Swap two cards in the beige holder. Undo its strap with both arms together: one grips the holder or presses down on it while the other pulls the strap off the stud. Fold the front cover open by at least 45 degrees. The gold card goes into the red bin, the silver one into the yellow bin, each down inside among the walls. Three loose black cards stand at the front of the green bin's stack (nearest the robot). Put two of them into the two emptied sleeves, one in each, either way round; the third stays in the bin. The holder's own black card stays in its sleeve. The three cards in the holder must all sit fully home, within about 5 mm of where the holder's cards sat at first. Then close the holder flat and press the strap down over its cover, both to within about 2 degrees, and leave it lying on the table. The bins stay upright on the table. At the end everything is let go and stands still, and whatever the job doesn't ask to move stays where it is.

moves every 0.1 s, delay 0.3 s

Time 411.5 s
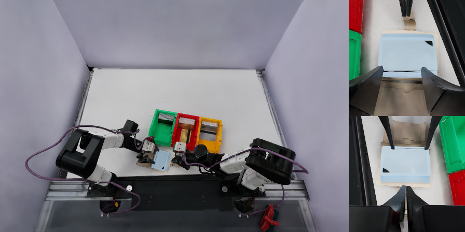C559 R497727323411540521523499597000 L479733328587545480477501403060

L498504495
L498504495
L498501495
L497499495
L497497495
L497495496
L496495496
L495495496
L496496498
L496497499
L497498500
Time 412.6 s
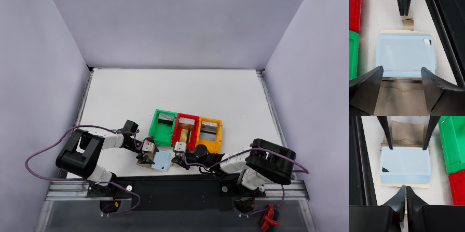C559 R497727323411540521523499597000 L479733327587545479477500403060

L498499500
L498500500
L498501500
L498502500
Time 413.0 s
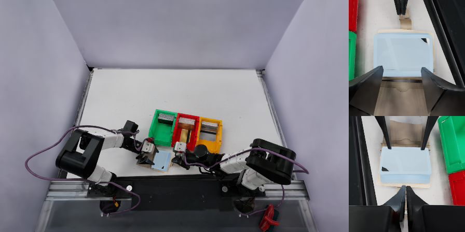C559 R497727323411540521523499597000 L479733327586545479476500403060

L497503499
L497502499
L497502499
L497502499
L497502499
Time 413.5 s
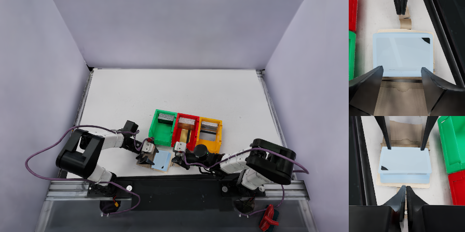C559 R497727323411540522523499597000 L479733327586545478476500403060

L498501499
L498501499
hold
hold
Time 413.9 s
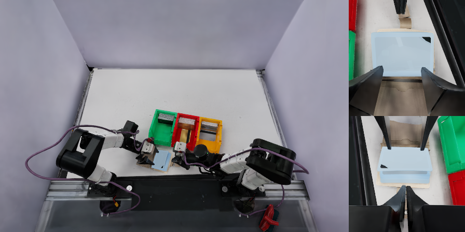C559 R497727323411540522523499597000 L478734327586545479476500403060

hold
hold
hold
hold
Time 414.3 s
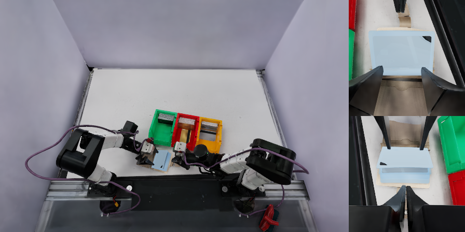C559 R497727323411540522523499597000 L478734327586546479476500403060

hold
L501498501
R497503501 L501499501
R494505502500501501500
R491509502
R491514502
R491513502
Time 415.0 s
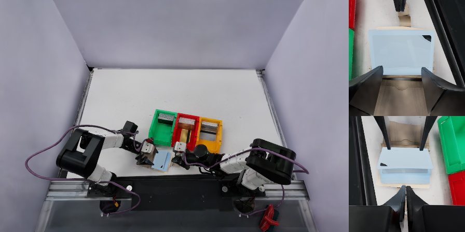C559 R497727323410539522523499597000 L478734327586546479476500403060

R490509503499502500500
R490505504
R490505503
R492506503
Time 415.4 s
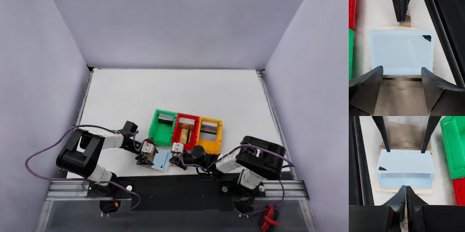C559 R494730324410539522523499597000 L478734327586546479476500403060

R493508502
R496509502498501498500
R496509502498501498500
R496509502498501497500
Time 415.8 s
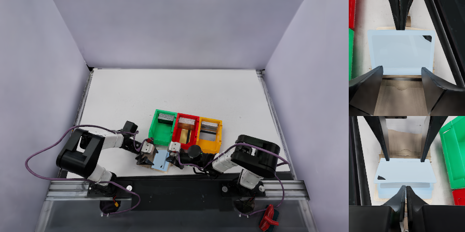C559 R489729325410537523524498597000 L478734327586546479476500403060

R497509501499501497500
R496509501498501497500
R497513500498501496500
R499514500498501496500
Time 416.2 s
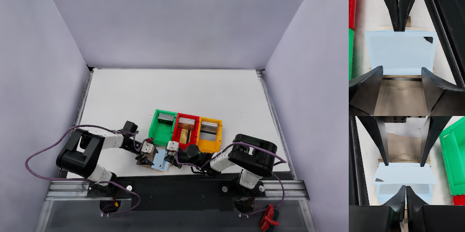C559 R487728326410536523524498597000 L478734327586546479476500403060

R501514499497501496500
R504513499497501496500
R504512499498501496500
R504512500498500496500
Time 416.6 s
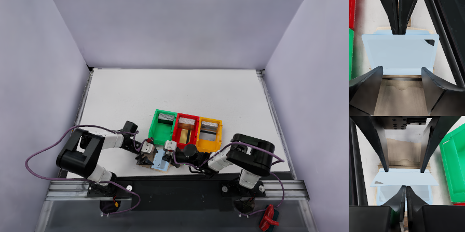C559 R485728326410536524524498597000 L478734327586546479476500403060

R504512499498500496500
R504511499498500496500
R503509499498500497500
R503506500
R502504500
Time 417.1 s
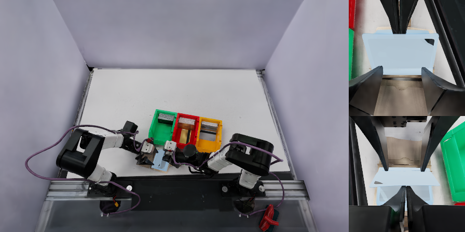C559 R486730326410537523525498597000 L478734327586546479476500403060

R501502500
hold
hold
hold
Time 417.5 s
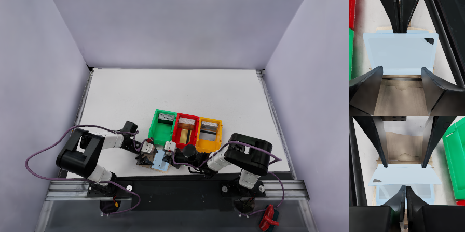C559 R486731326411539523525499597000 L478734327586546479476500403060

hold
hold
L495495501
L491491502
